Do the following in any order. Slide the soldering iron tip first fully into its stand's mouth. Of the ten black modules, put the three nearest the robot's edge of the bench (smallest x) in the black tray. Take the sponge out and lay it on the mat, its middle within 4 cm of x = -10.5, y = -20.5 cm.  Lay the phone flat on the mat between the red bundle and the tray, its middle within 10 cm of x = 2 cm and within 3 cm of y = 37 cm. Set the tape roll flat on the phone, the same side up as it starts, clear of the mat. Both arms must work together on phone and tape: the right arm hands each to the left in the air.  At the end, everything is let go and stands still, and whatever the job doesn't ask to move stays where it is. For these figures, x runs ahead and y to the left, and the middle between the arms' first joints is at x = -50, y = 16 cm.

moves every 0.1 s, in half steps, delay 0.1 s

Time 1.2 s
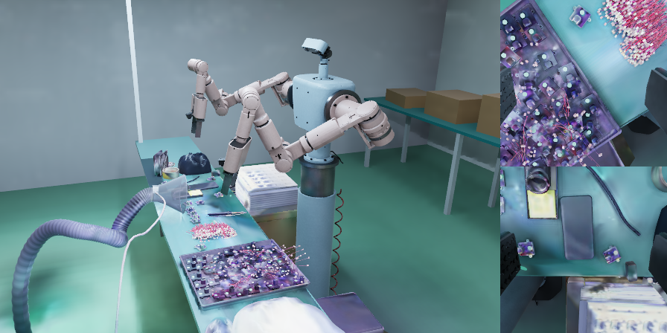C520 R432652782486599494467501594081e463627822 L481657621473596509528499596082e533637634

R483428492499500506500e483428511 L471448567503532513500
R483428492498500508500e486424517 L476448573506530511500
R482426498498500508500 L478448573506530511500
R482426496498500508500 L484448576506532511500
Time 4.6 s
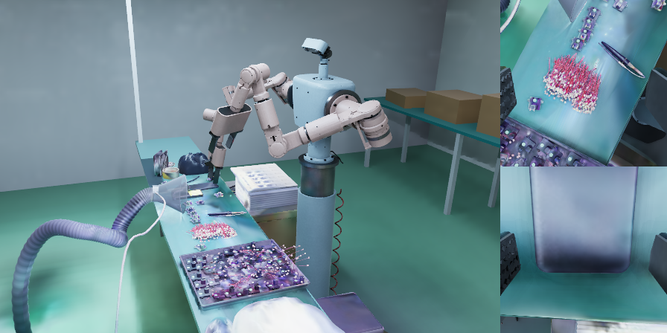C520 R452717785484598493461500592081e479633859 L472633657466588532569500572082e528623631

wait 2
L499504506498502500500e500500498
L496520526494510499500e501504494
L496544548487520495500e500506490
L501570564483528492500e501510488
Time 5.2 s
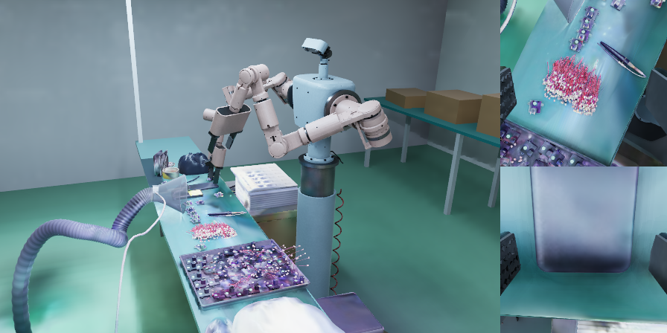C520 R452717785484598493461500592081e479633859 L471636662469590530574503567082e528624630

L508592569482530488500e503512486
L519606565483530484500e503512488
L527604553485526484500e502512490
L528588539488518487500e502512492
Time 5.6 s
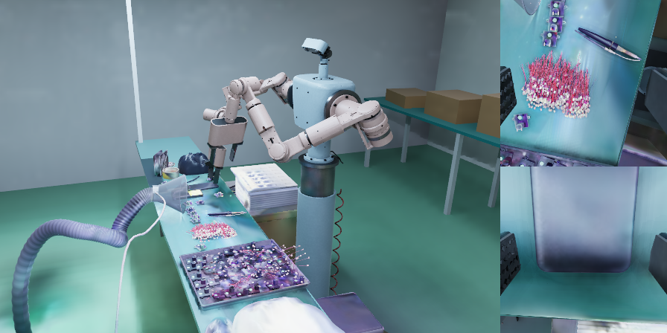C520 R452717785484598493461500592081e479633859 L474654675482595525586503551082e528626628

L520558523491512492500e501506494
L509524506497504495500e500502498
L502504500
hold
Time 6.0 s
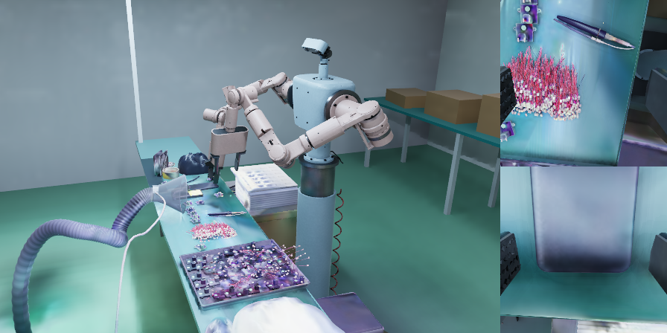C520 R452717785484598493461500592081e480633859 L477664679489597521589501545082e528627627

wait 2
R496508499
R495516497500502500500
R495522497
R497526497
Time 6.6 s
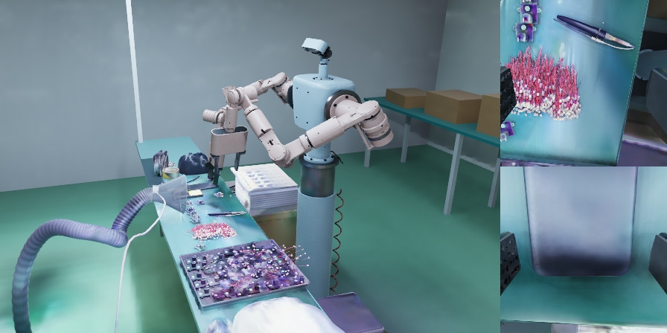C520 R451719785484598493463500593081e480634859 L477664679489597521589501545082e528627627

R498518498e495494497
R498514498e493490496
R496514499
R497512497
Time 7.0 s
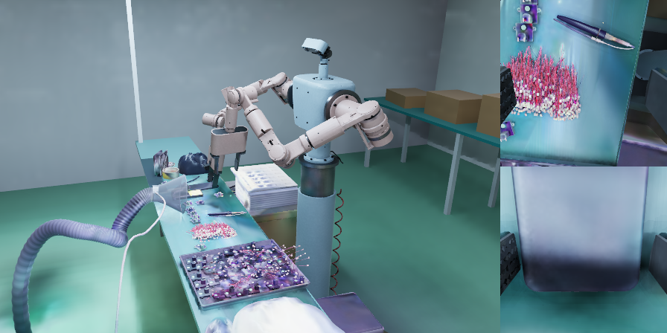C520 R451723785484598493463500593081e479634858 L477664679489597521589501545082e528627627

R498510498
R498506500
hold
R500500500500500500460
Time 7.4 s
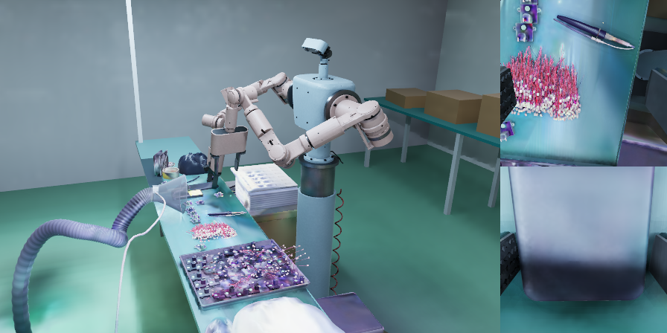C520 R450724785484598493463500593081e479635858 L477664679489597521589501545082e528627627

R500500500500500500460
R500502498500500500460
R500500500500500500460
R500500500500500500460
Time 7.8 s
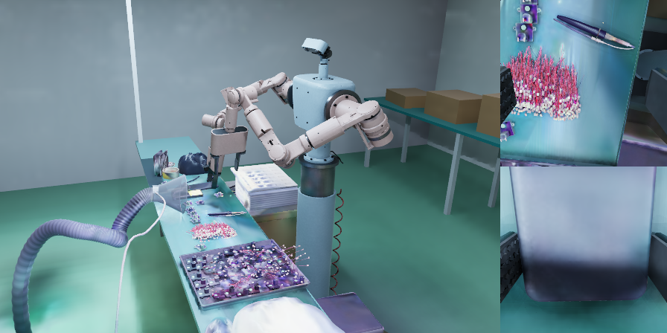C520 R450724785484598494463500593076e479634858 L477664679489597521589501545082e528627627

R500492498
R500482498
R500466500e487468503
R500454500e485460505
R498430491500482500490
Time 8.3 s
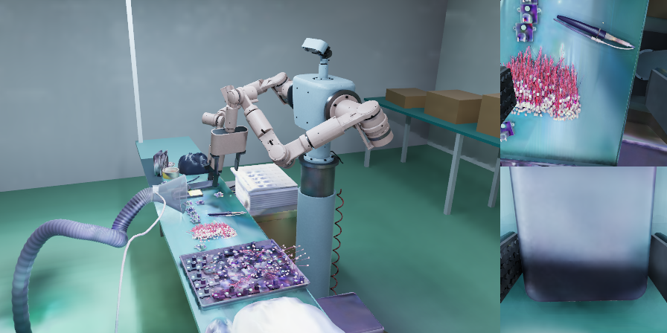C520 R451720784484599493463500593076e478631858 L477664679489597521589501545082e528627627

R498410483500466500490
R500412461500464500490
R504422444500464500490
R510434426500462500490
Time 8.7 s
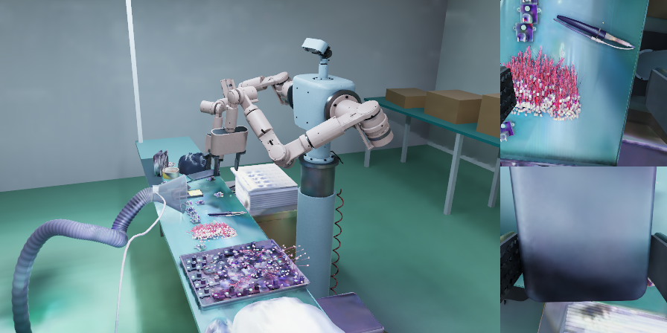C520 R452702778487599491440500580076e473622854 L477664679489597521589501545082e528627627

R511442419500464500490e461466432
R511454429500464498490e468466440
R506462442500462500490
R503480468500480500490
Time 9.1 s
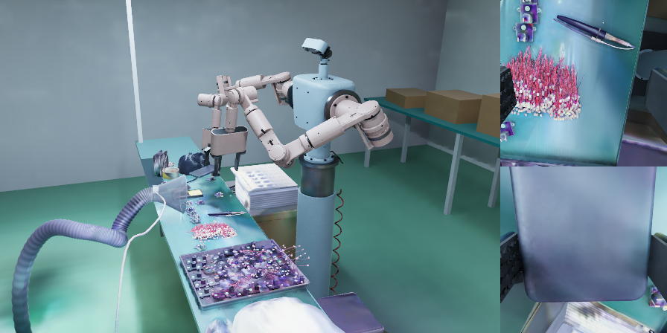C520 R454692763491599487420500560076e467618844 L477664679489597521589501545082e528627627

R500494490
hold
hold
hold
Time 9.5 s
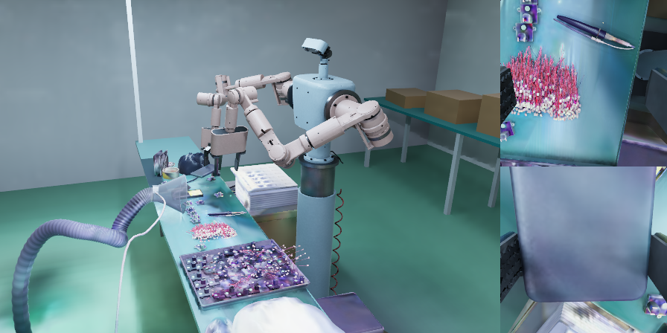C520 R454691762491599487419500558076e466617841 L477664679489597521589501545082e528627627

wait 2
R499498496500498500490e499500496
R494494482500492500490e495500485
R490490463500484502490e491498465
R487486446500476502490e487498448
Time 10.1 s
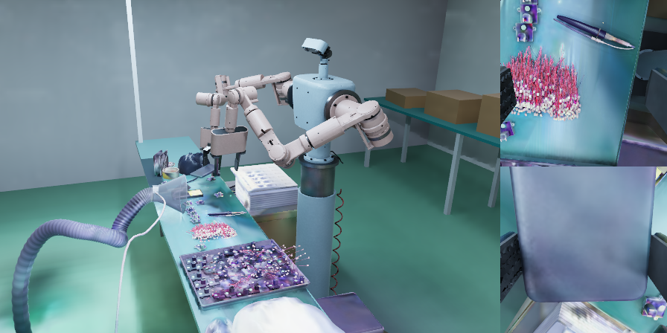C520 R453691760492599488416500555076e465617838 L477664679489597521589501545082e528627627

R486480432502470502490e484496431
R487474417502466502490e485494417
R494472407502462502490e487492407
R501470402502458500490e492488402
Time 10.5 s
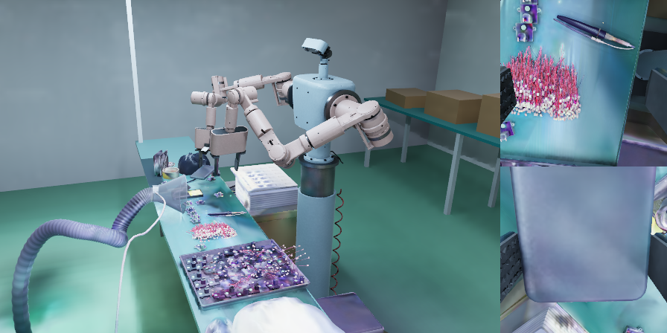C520 R451686745494599487406499533076e462616824 L477664679489597521589501545082e528627627

R509468400502454500490e498484397
R518466399502454500490e504482396
R527466402502456498490e510480396
R534468409502456498490e515478401
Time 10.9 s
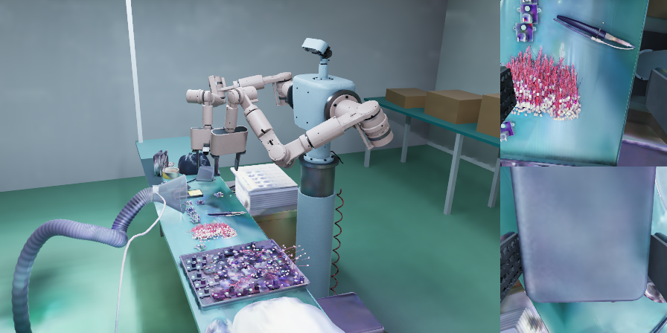C520 R452680725498599487400498499076e462613804 L477664679489597521589501545082e528627627

R540470417502458498490e520478408
R542474427502462498490e524480417
R542478437502466498490e523482429
R537482451502472498490e523484441
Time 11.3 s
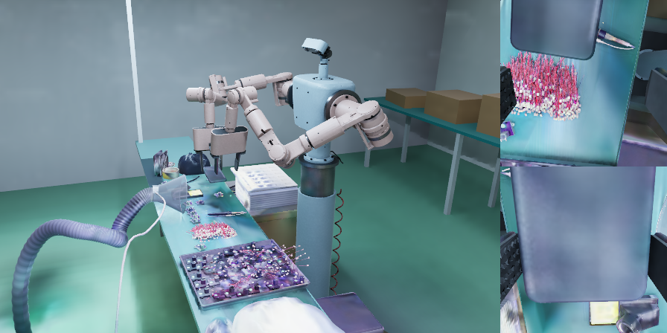C520 R460674709503599489405499468076e465609786 L477664679489597521589501545082e528627627

R528486465500480498490e518488457
R517492479500488498490e511494476
R508498491e504496489
hold
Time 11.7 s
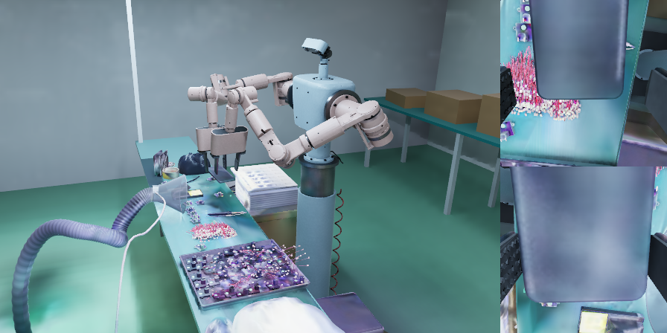C520 R464672702505599490410500456076e468607778 L477664679489597521589501545082e528627627

hold
hold
hold
hold
hold
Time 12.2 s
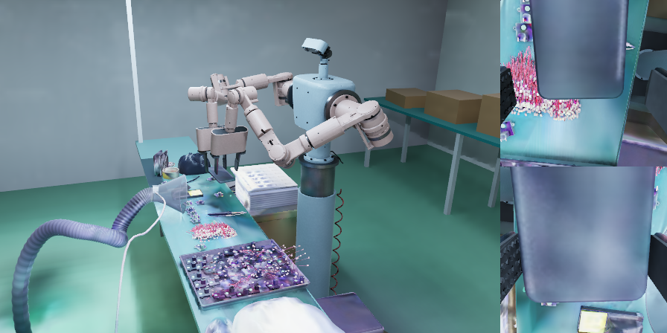C520 R464672703505599491410500456076e468606778 L477664679489597521589501545082e528627627

hold
R500488500
R500476500
R500470498
R503468495
R504470493
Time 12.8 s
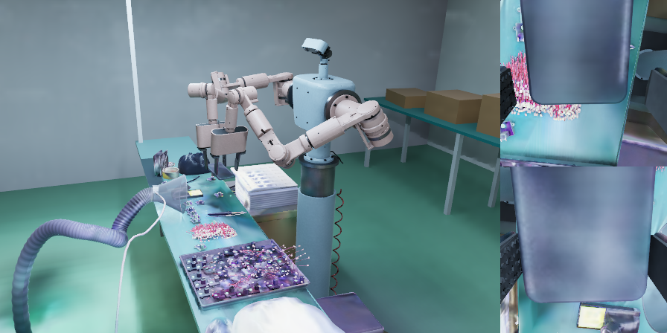C520 R464667702504599491410500456076e469604777 L477664679489597521589501545082e528627627

R503474495
R503482497
R501486496
R500492498
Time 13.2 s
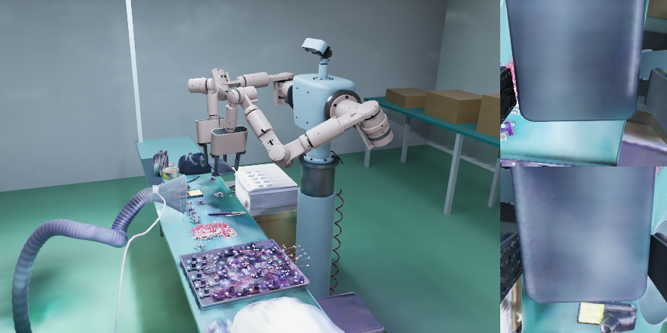C520 R465663701504599490410500456076e469601776 L477664679489597521589501545082e528627627

hold
hold
hold
L500502500500500500460
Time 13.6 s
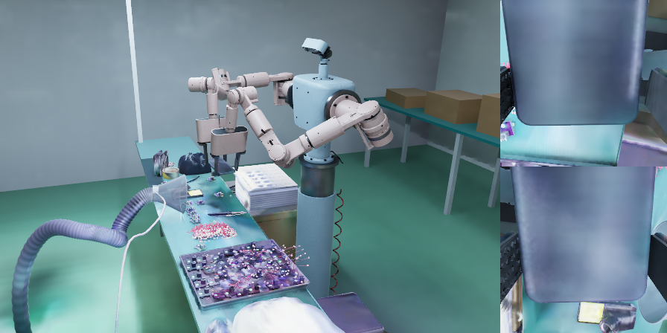C520 R465662701504599490410500456076e469600775 L477664679489597521589501545082e528627627

L500500500500500500460
L500500500500500500460
L500500500500500500460
L500500500500500500460
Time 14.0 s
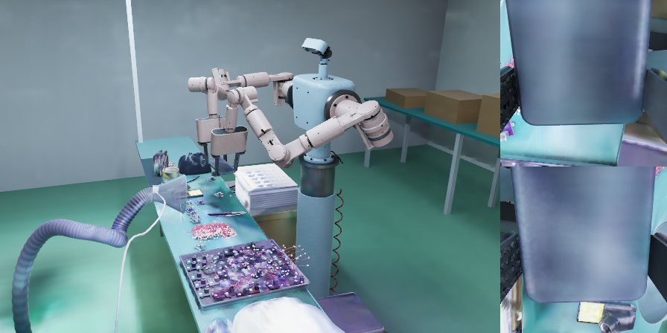C520 R465662701505599491411500455076e469600775 L477664679489597521589501545076e528627627

hold
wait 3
R500500500500500500514
R500500500500500500507
hold
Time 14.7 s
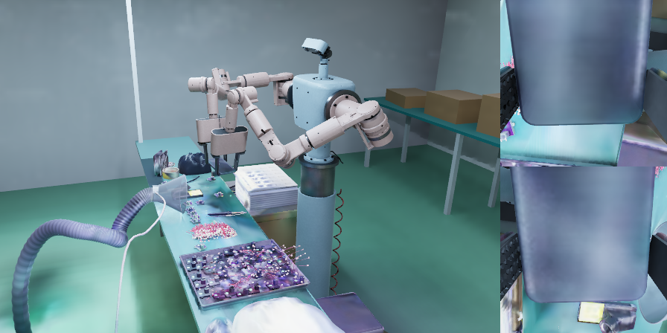C520 R465662701505599491410500456081e469600775 L477664679489597521589500545076e528627627

hold
hold
hold
R500494500
R500486502
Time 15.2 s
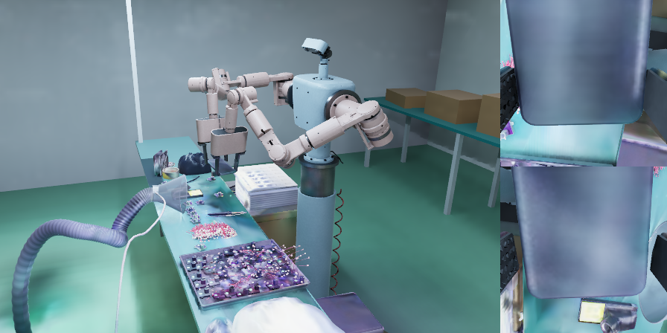C520 R465662701505599490410500456083e469600775 L477664679489597521589500545076e528627627

R498478502
R498472502
R496468509500500500460
R495466513500500500460
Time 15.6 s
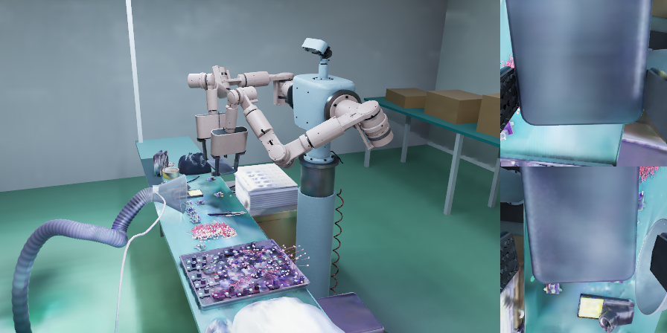C520 R465657702505599490410500456071e470597775 L477664679489597521589500545076e528627627

R496480509500500500476
R497494503500500500487
R500500500500500500494
hold
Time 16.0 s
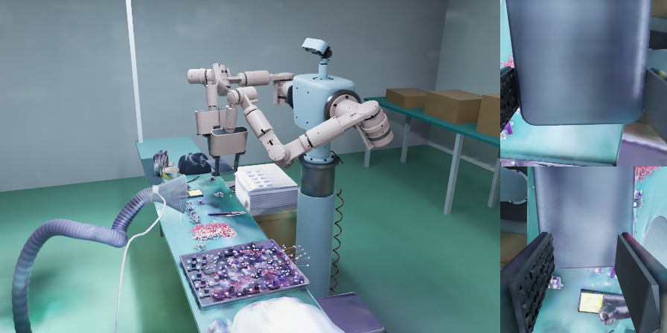C520 R464654703505599490410500456037e469595775 L477664679489597521589500545076e528627627

hold
hold
L501506496500496500490e502506500
L499520487500486500490e508522500
L497540477498474498490e515540499
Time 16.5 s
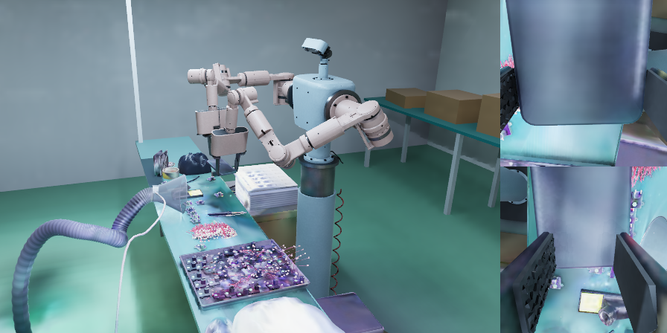C520 R464654703505599490410500456035e469595775 L477665679489597521588500547076e529629627

L499560467499460496490e522558501
L505574458499448496490e535574501
L513584450499442496490e544586503
L521592441499436496490e554592506
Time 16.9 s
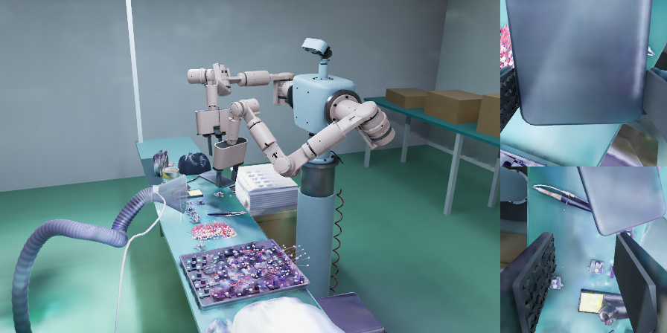C520 R464654703505599490410500456035e469595775 L477678671484597516567499574076e534641627

L532598437501430494490e562594507
L543598436501426494490e570592509
L553594436499426494490e575586512
L561588437497430495490e577578514
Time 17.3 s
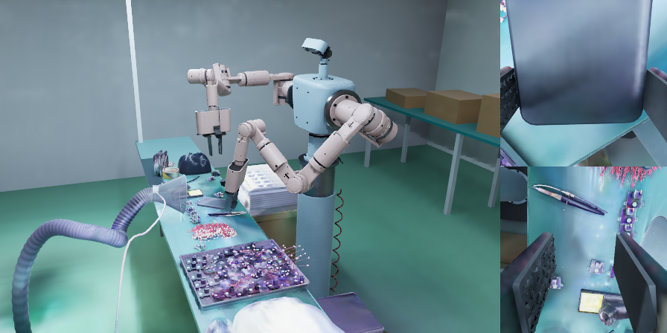C520 R464654703505599490410500456035e469595775 L483697658481598507519497598076e547660629

L564578440497434495490e575568514
L565566446497442495490e571556513
L559552455497452497490e561544511
L548538467498464500490e547532508
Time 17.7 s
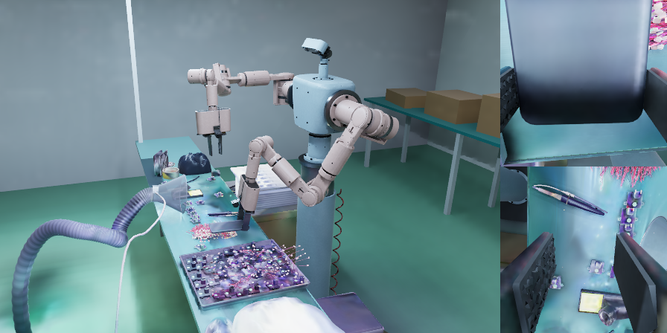C520 R464654703505599490410500456035e469595775 L495711645483599496471499596076e561672632

L530522482498480500490e530520504
L511510494500494498490e509506504
L504504499
hold
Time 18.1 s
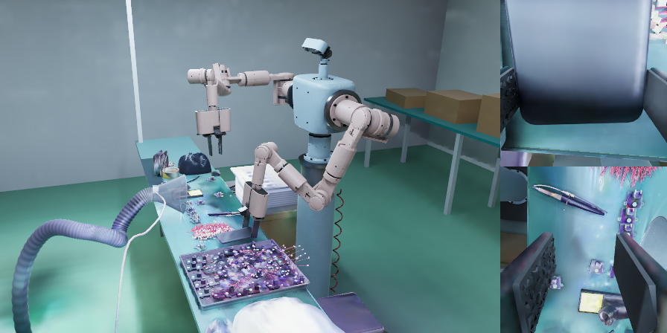C520 R464654703505599490410500456035e469595776 L501716642485599494459500591076e567677633

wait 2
R498502502500502500500e500502502
R489508506500510500500e496508507
R476516509498518502500e493516515
R462526514498526502500e487524524
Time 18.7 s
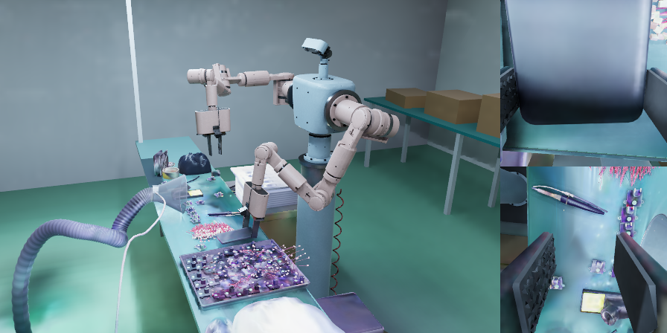C520 R463654704504599490408500460035e469596777 L501716642485599494459500591076e567677633

R450536522498534502500e485530530
R441544528498542502500e484538537
R433550537496548501500e482544543
R427558544495552503500e483550552
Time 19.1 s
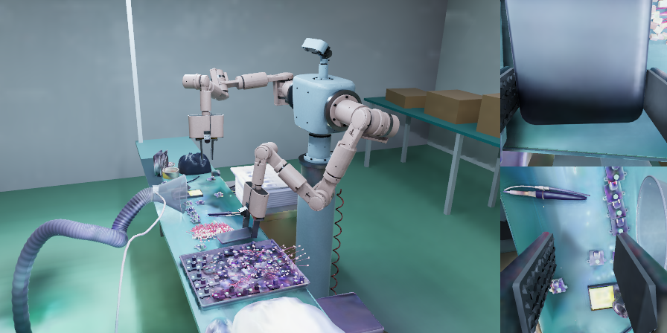C520 R451663709499599487400498492035e466604785 L501716642485599494459500591076e567677633

R419564554495556503500e486552556
R416568566495560503500e488556563
R414572576495566505500e492558568
R416576586496568507500e497560571
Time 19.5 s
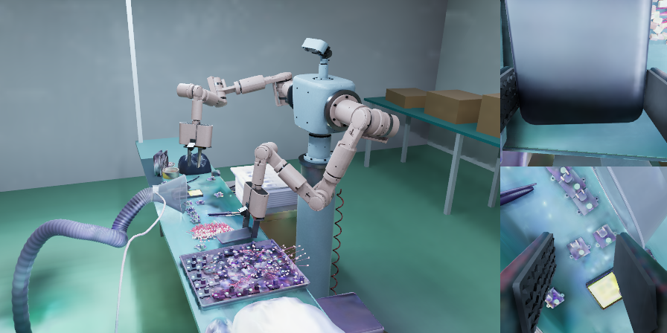C520 R433677722489598485408496538035e463615797 L501716642485599494459500591076e567677633

R415578598496566507500e502560574
R418576607494566509500e506558579
R422574616496568511500e511554582
R428570624495566513500e516550579
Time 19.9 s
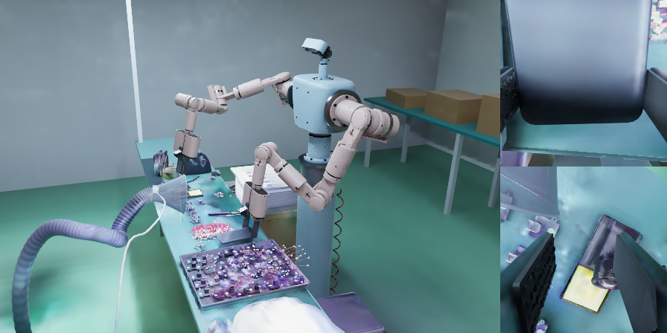C520 R418690740478597489434493575035e464626811 L501716642485599494459500591076e567677633

R435564629495562515500e519546582
R441558632497560516500e524540579
R449550632496556518500e525536573
R456540628496552518500e528530571
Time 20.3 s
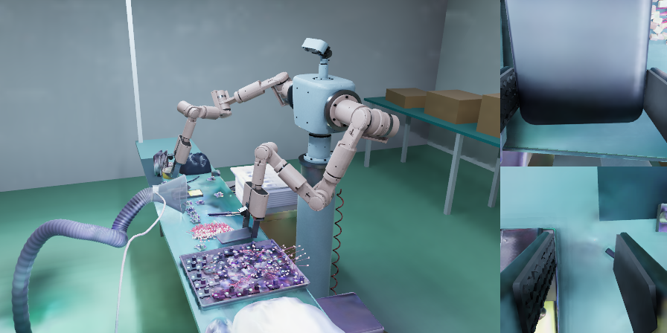C520 R404702766463593499478492597035e468635827 L501716642485599494459500591076e567677633

R463534623496548518500e526524567
R467526614496542518500e527520563
R475520605496534518500e527516557
R480514592497530516500e526512551
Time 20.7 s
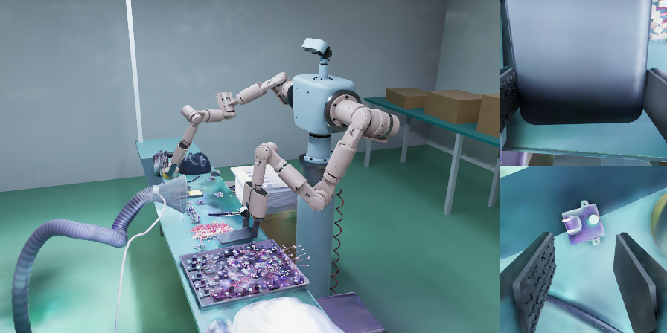C520 R396709790453588510513496599035e473640840 L501716642485599494459500591076e567677633

R485510579499524514500e520508539
R489504561499518512500e516504532
R492502545498514508500e513502523
R494502527499508504500e507502514
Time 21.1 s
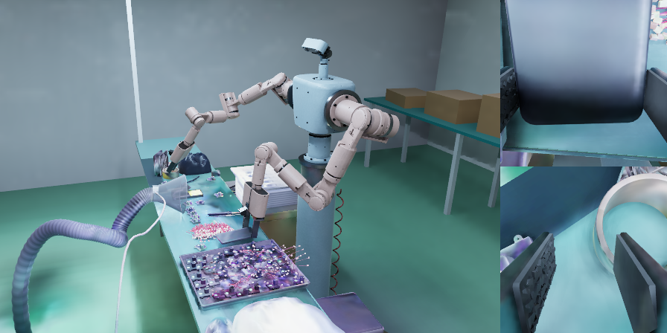C520 R393710806447583518531500595035e477641848 L501716642485599494459500591076e567677633

R498500510e503500507
hold
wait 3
R493510505 L498508502
R486518509 L497518505
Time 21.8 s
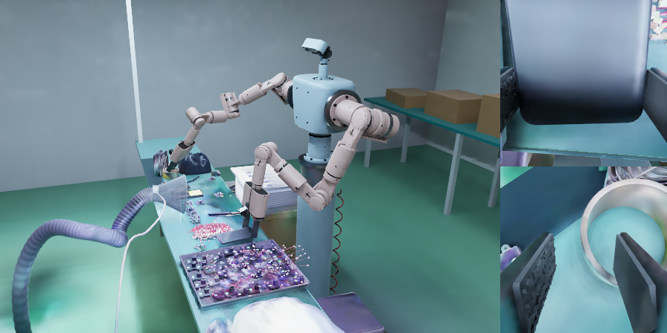C520 R392710807446582518533501595035e478641849 L501716642485599494459499591076e567677632

R484522509 L499522506
R484522509 L499522504e504502472
R492512507 L500512502e499498467
R493514503 L502512498
